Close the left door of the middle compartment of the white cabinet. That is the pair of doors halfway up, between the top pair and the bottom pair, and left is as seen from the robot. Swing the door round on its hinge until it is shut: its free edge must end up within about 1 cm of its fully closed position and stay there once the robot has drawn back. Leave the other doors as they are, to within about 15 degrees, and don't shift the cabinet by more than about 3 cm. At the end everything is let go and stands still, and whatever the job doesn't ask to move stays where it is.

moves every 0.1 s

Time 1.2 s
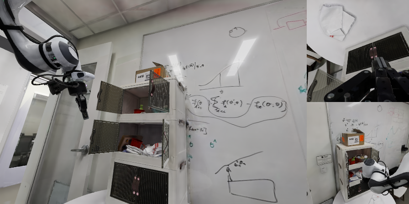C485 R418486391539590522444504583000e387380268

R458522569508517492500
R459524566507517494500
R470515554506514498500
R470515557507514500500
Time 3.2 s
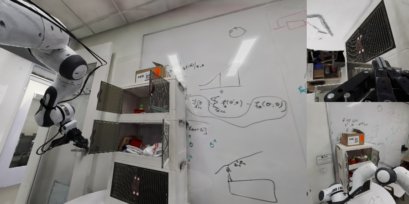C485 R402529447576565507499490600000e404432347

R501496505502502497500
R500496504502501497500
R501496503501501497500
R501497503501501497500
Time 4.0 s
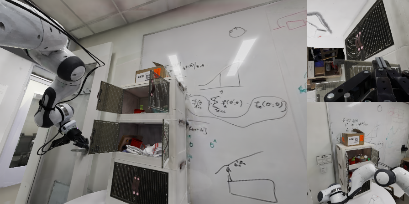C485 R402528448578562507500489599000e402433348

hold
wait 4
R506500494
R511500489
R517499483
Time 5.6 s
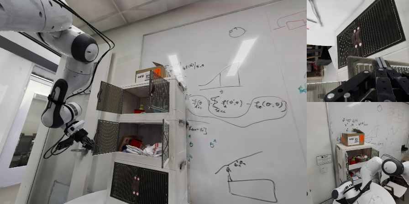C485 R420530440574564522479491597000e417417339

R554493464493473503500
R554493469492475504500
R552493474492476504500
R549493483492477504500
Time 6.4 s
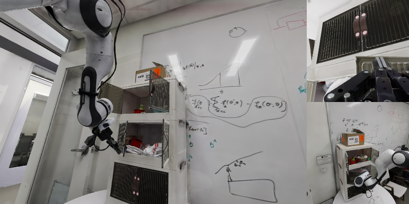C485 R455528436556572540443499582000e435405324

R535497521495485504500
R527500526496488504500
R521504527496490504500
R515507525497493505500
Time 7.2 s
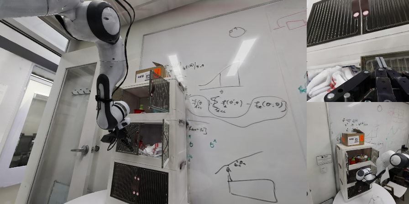C485 R469527449551575543433503574000e442413326

R502503513499497504500
R500503511499498504500
R499502510500498504500
R497501508500498503500
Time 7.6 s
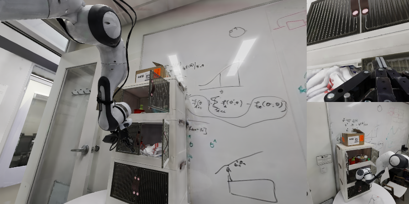C485 R470528450550576542433503574000e443415327

R497500508501498503500
R497499508501498503500
R497499508501498503500
R498498508501498503500
R498498508501498503500
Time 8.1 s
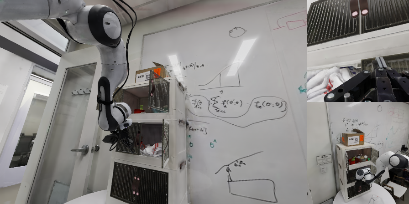C485 R470528451549576542433503574000e443415328

R498498507501498502500
R498498507501498502500
R498498507
R499498507
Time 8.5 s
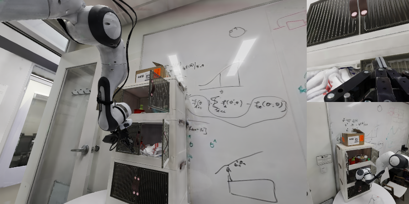C485 R470528451549576542432502574000e443415328

R499498507
R500497506
R500497506
R500497506
R500497506
R500497506
R496495499
R492493491500499503500
R486490477499499504500
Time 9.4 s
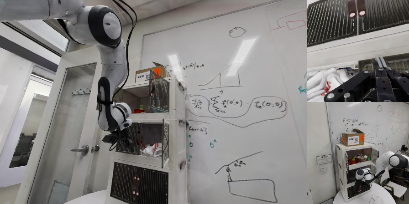C485 R469528451548577543432501573000e443415327

R481487462497499504500
R477486449496500504540
R475485440495500504540
R476485440495501503540
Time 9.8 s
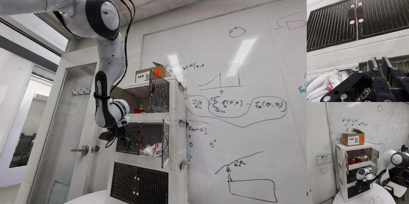C485 R464526445544579543431500572018e442409324

R478487442495501503540
R483490449496502503540
R486492456497502502540
R490495465497502502540
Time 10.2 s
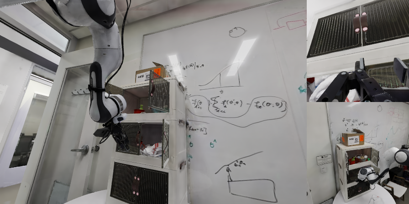C485 R460523437543581541430501572054e439403319

R492497471498502502538
R494498476498502502528
R495499478499502501519
R495499480499502501510
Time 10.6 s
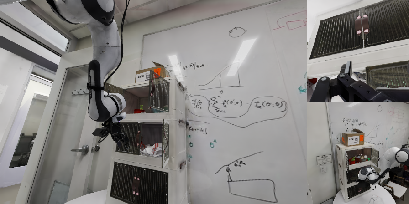C485 R460523435543581540431501572087e438401318

R495499480
R495498482
R496499485
R497501490
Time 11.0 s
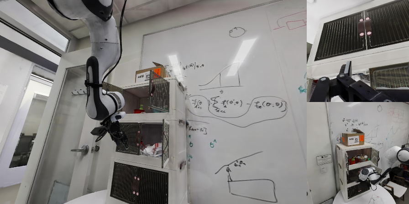C485 R459522431543581539431501573087e437399316

R498502495
R499502500
R500502503
R500501504
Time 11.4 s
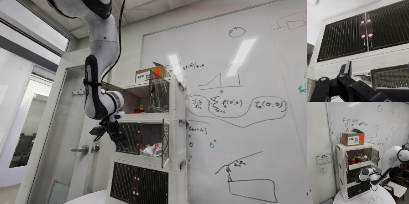C485 R458522429543582539432501573087e437399315

R500501504
R500501504
R500501504
R500501504
R501501504
R501501503
R500502503
R500502502
R500502502
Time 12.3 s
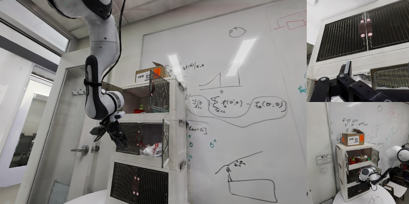C485 R458522430543582539432501573087e437399315

R500502501
hold
hold
hold
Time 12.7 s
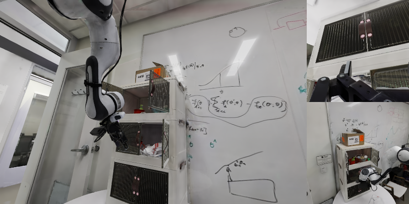C485 R458522430542582539432500573087e437399315

hold
hold
hold
hold
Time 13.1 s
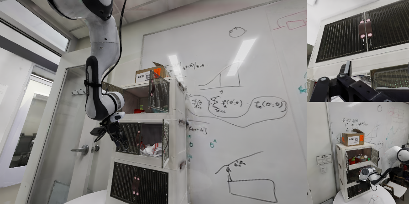C485 R458522430542582539432500573087e437399315

hold
hold
hold
hold
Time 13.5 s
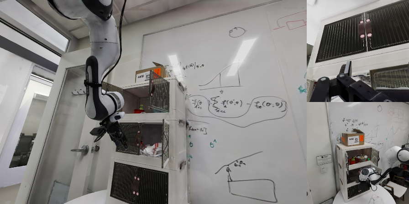C485 R458522430542582539432501573087e437399315

hold
hold
hold
hold
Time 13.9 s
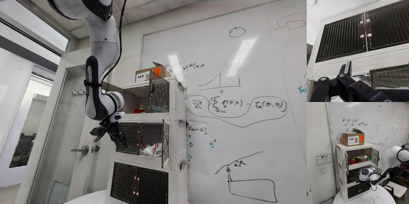C485 R458522430542582539432501573087e437399315

done
